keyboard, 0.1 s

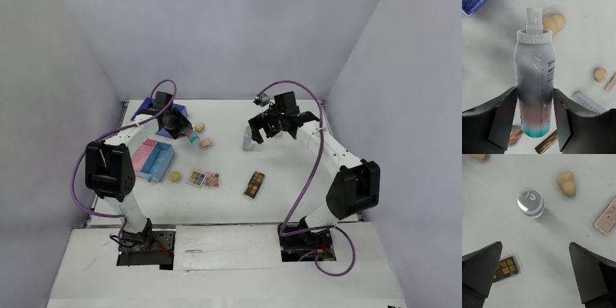R 137 669 516, -46 71 54, 76 0 65, 87. L -191 730 566, 16 82 55, 70 -49 52, 44. Camera 855, 1 86 52, 100 -2 0

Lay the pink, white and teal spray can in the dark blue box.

L> a10 w10 q2 x44
